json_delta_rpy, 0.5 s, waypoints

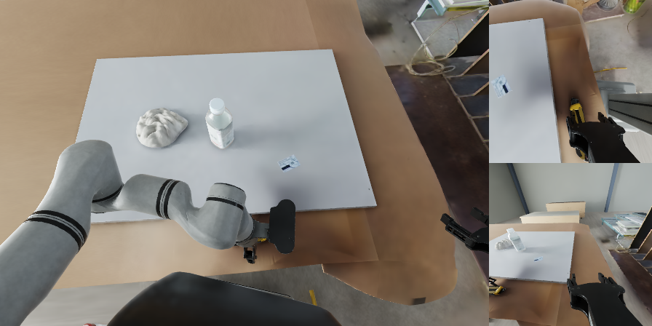R 335 -418 202, 76 33 -56, 38 -92 -2, 63. L 217 -3 43, 2 -17 -98, -100 -7 -1, 63. Camera 132 7 721, 41 9 -91, 21 -98 0

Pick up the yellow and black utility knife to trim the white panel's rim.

{"left": {"position": {"x": -1.0, "y": 23.2, "z": 13.8}, "rotation": {"roll": 0.0, "pitch": 0.2, "yaw": 1.5}}}
